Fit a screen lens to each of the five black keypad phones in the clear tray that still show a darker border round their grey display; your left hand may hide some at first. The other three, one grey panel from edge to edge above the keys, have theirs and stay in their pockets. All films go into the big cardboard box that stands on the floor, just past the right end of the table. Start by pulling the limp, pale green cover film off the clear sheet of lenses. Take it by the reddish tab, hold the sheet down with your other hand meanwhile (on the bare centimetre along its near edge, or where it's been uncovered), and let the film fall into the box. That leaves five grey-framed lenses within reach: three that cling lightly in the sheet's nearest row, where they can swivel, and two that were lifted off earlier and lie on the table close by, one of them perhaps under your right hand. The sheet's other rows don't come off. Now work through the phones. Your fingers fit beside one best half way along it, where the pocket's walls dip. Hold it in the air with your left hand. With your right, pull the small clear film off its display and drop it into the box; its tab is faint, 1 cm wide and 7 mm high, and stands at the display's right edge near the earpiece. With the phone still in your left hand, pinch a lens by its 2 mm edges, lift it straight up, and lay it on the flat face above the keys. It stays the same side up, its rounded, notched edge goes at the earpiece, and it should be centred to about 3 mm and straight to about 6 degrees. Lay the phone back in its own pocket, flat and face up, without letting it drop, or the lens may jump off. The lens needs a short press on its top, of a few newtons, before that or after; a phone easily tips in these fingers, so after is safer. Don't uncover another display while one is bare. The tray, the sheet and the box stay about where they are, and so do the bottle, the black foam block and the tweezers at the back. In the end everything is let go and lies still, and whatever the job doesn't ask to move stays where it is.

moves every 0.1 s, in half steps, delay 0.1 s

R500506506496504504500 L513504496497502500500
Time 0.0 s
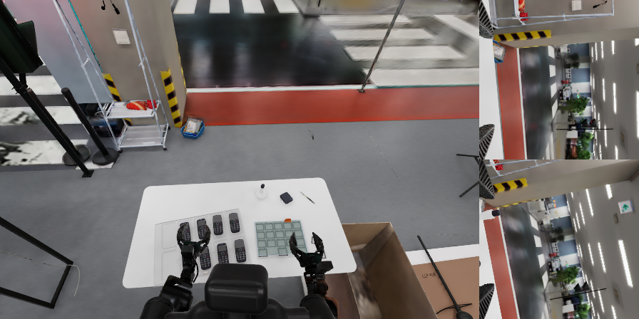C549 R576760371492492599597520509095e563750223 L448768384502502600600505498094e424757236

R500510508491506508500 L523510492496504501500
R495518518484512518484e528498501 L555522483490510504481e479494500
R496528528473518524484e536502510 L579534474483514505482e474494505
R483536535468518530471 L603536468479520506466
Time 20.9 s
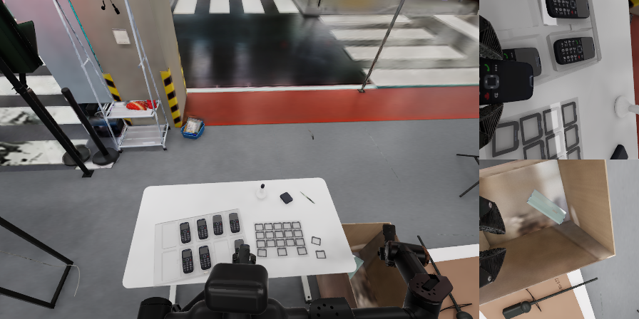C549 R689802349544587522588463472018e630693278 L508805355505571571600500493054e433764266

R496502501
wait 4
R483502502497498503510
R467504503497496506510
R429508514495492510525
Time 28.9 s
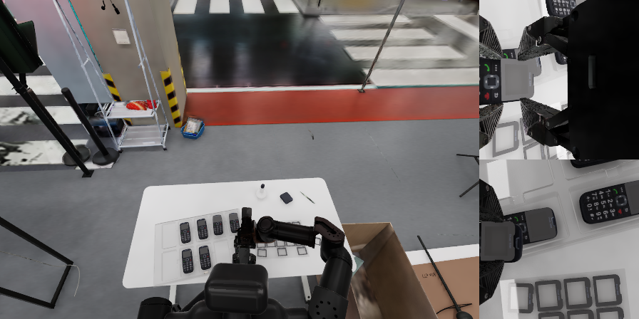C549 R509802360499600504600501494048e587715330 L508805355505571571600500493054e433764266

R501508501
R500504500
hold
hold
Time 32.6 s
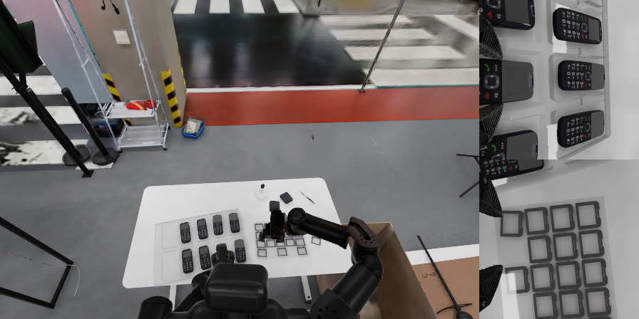C549 R541794364499600504600501494060e608700320 L479816360488571570599500517054e424762258

L501502499500500500508
hold
hold
hold
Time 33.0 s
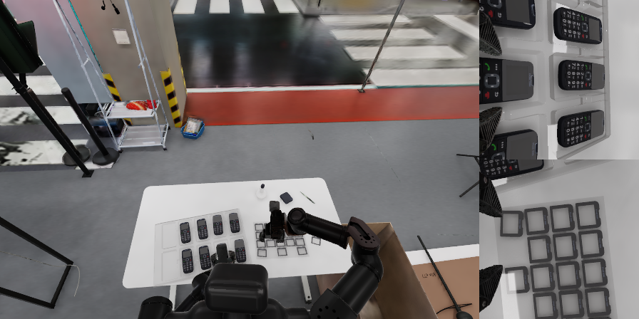C549 R541794365499600504600501494060e608700320 L479816360488571570599500517063e424762258

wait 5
L499494499
L499488499
L500472500
L500460503
L500464511501500499485
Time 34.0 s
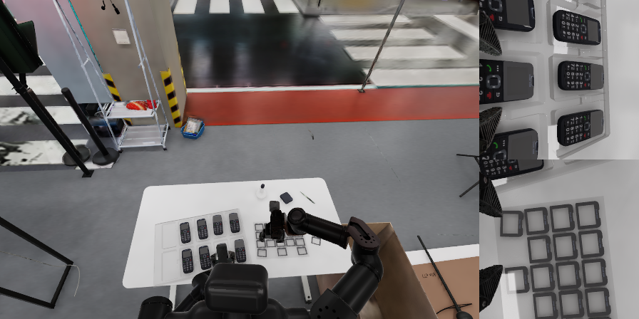C549 R541794365499600504600501494060e608700320 L479813359488571569599500517063e424762258

L498474518501500499485
L493486528503498500467
L493494534503498500473
L498500524501500499476
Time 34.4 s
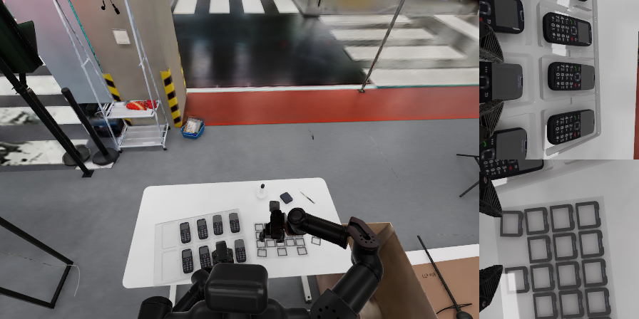C549 R541794365499600504600501494060e608700320 L478811363488571569599500517033e424762260

L499500514501500499487
L501504507501500499493
L501506507
L501508504
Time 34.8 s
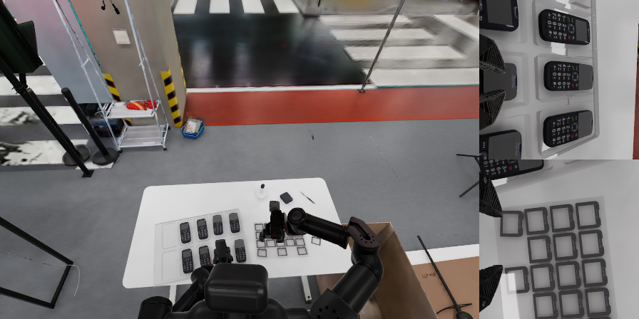C549 R541794365499600504600501494060e608700320 L478812364488571570599500517021e424762261

L500508503
L500506503
L500506500
L500506500
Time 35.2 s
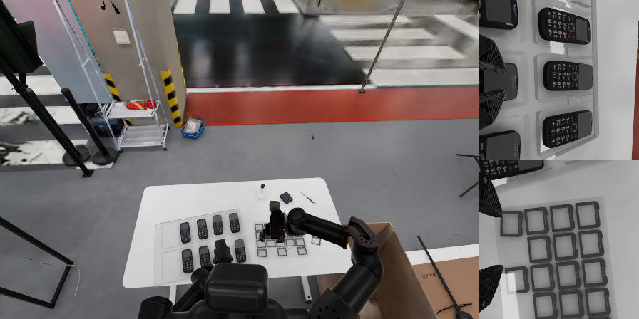C549 R541794365499600504600501494060e608700320 L478813365488570570599499517021e424762261

L501504499
L501504499
L500504497
L500504497
L501504499
L501504499
L501504499
L500504497
L500504497
L501504499
L501504499
L500504497
L500502500
L500498500
L499488501
L499476501
L482474492500498500517
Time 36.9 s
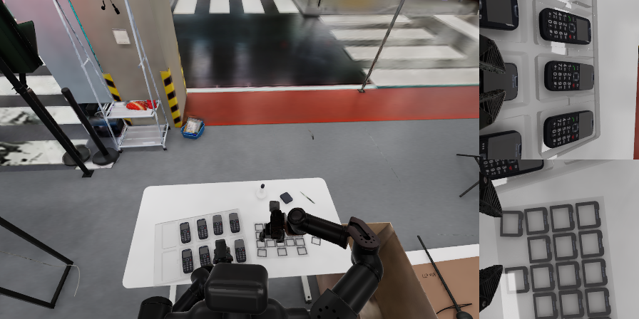C549 R541794365499600504600501494060e608700320 L478812364488571569599500517021e423762260

L467476482503496500517
L438484456501492501531
L420484440500490500523
L422486441500492500524
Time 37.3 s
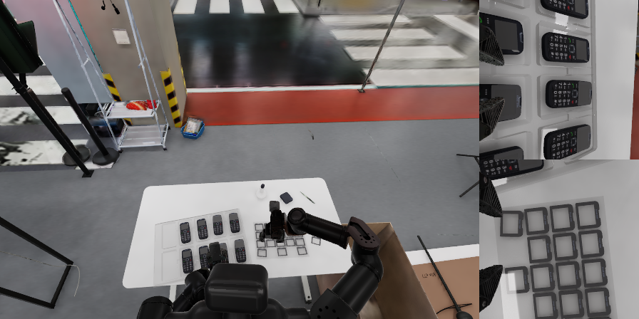C549 R541794365499600504600501494060e608700320 L467808357485571569598500521049e416759254

L431488449501494499515
L462492470500496497509e476478457
L482496486e498492474
L496494498
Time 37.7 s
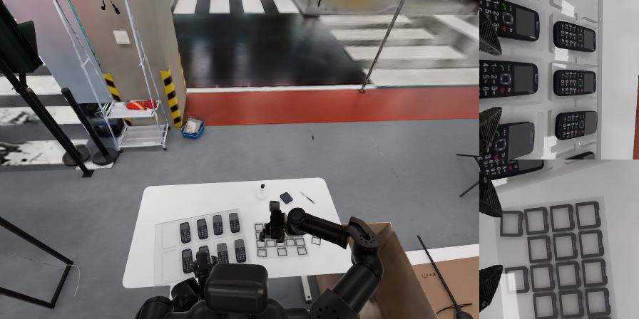C549 R541794365499600504600501494060e608700320 L458807350483571568597500524064e408754245

L499496501
L500496503
L500496503
L500496503
L500494503
L501496501
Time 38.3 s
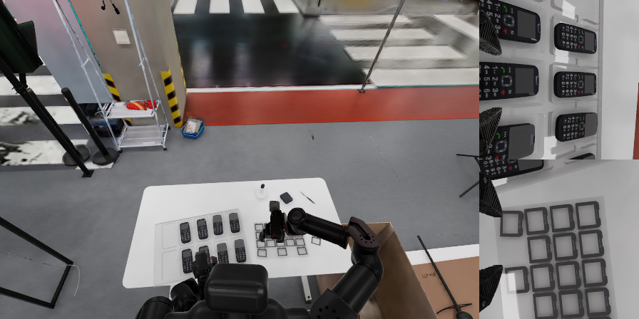C549 R541794365499600504600501494060e608700320 L457807350483571569597500524064e409754244

hold
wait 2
L500506506
L498512510
L493526520
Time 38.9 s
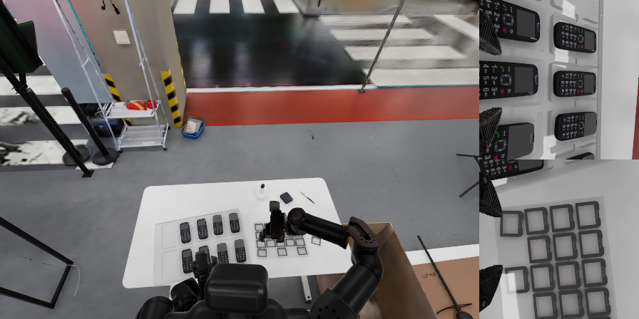C549 R541794365499600504600501494060e608700320 L457808350484571569597500524064e409754245

L490534528
L490536525
L492532521
L497522514
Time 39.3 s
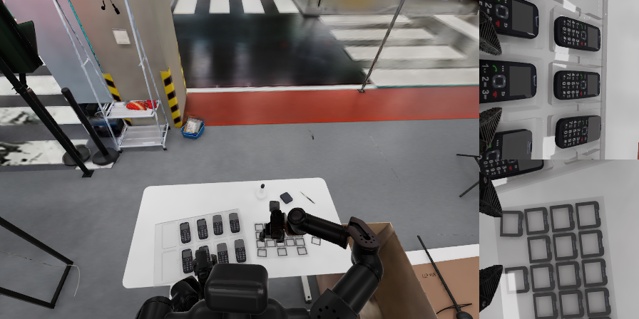C549 R541794365499600504600501494060e608700320 L456815355484571569597499524064e410755247

L498514507
L500506506501498501466
L500502503500498500466
L503502500500500500473
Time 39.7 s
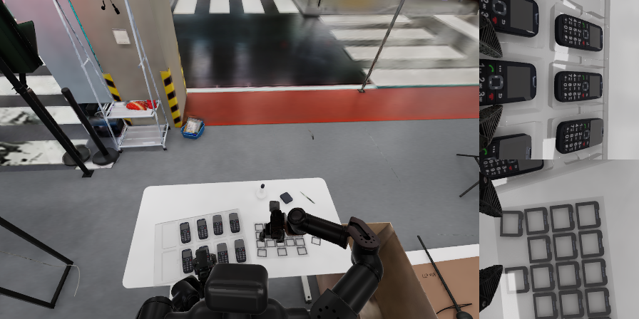C549 R541794365499600504600501494060e608700320 L455817356483570569597500525054e411756247

L501502499500500500478
L501502499500500500478
L500502500499500499477
L500494500
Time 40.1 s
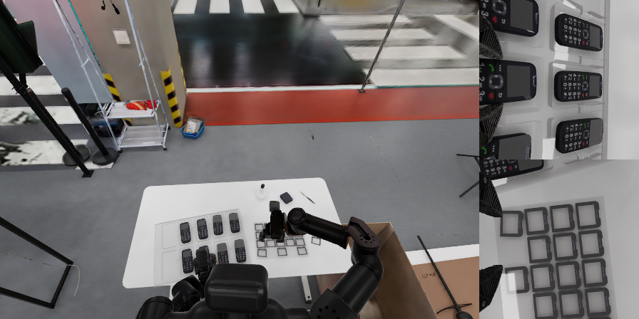C549 R541794365499600504600501494060e608700320 L456817356483570569597500525054e411756248

L500484500
R500500500500500500479 L500466500
R500500500500500500479 L497448503
R500500500500500500461e498490504 L514450506503504500490
